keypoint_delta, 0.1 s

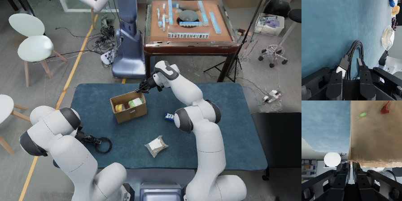R -116 1019 775, -86 48 -18, 20 -2 -98, 5. L -395 1155 431, 83 55 -11, 54 -84 -7, 22. Camera 1182, -2 83 56, 100 2 0

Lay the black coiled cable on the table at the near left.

R500504500501500495499500504 L507472498477544503456538506
